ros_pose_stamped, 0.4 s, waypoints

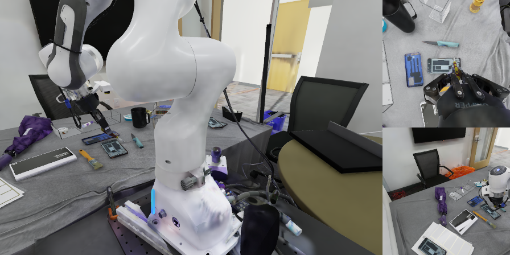R 476 24 110, -4 -38 -93, -100 8 1, 18. Camera -315 224 433, 72 -58 -38, -63 -78 0
pose: {position: {x: 0.4762, y: 0.0240, z: 0.1098}, orientation: {x: 0.667, y: -0.719, z: 0.126, w: 0.146}}
gripper: {position: 0.0178}

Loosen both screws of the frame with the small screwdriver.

pose: {position: {x: 0.5624, y: -0.0042, z: 0.1427}, orientation: {x: 0.670, y: -0.736, z: -0.074, w: -0.069}}
gripper: {position: 0.0000}
